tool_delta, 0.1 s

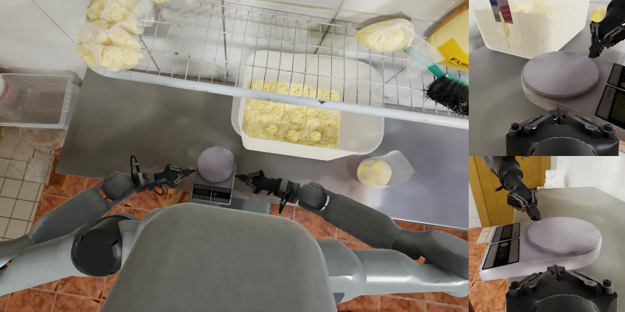R 5 908 101, -85 45 27, 30 -1 96, 0. L -161 914 124, 81 52 29, 33 1 -94, 0. Camera 963, 0 98 20, 100 0 0

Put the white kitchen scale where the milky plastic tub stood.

R492489470498499502500 L524533523493503504500
